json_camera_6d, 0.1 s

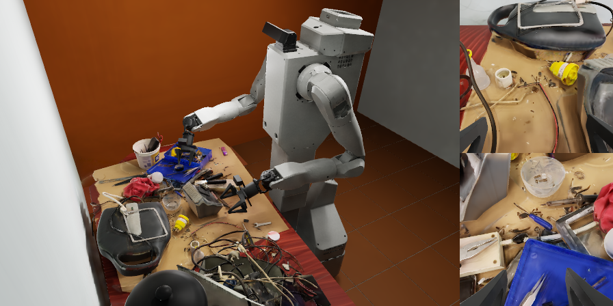R -230 51 1728, -11 96 -24, -99 -8 13, 52. L -15 217 1449, -87 48 -8, -36 -53 76, 89. Camera 1134, 0 -83 -56
{"right": {"position": [-0.230, 0.051, 1.728], "rotation": [-0.101, -0.251, -0.963, -0.989, -0.082, 0.125], "gripper": 0.052}, "left": {"position": [-0.015, 0.217, 1.449], "rotation": [-0.328, -0.695, -0.640, -0.361, -0.534, 0.764], "gripper": 0.089}}

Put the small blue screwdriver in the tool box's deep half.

{"right": {"position": [-0.240, 0.058, 1.715], "rotation": [-0.025, -0.201, -0.979, -0.999, -0.019, 0.029], "gripper": 0.047}, "left": {"position": [-0.015, 0.217, 1.449], "rotation": [-0.328, -0.695, -0.640, -0.361, -0.534, 0.764], "gripper": 0.089}}
